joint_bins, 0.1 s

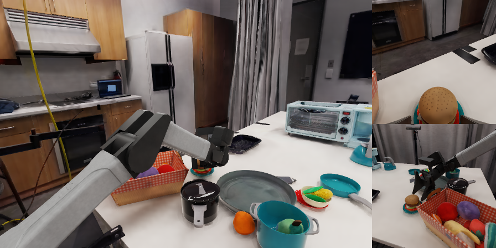R joints 8 154 120 3 -53 -24, 615 210 59, 41 86 -31, 90 -43 -2, 74. Camera 120 -319 423, 59 76 -26, 78 -62 -4

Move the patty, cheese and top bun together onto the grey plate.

129 129 128 130 130 130 254
